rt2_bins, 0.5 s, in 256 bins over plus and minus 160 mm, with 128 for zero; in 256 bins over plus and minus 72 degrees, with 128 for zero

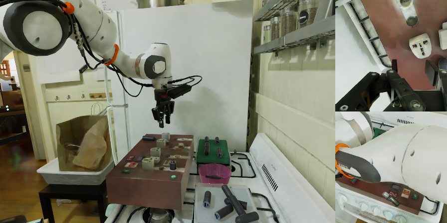R 606 293 185, 8 15 -99, -85 -51 -14, 44. Camera 278 -530 420, 38 90 -20, 92 -39 -4

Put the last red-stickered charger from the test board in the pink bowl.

0 99 135 126 122 132 142 126
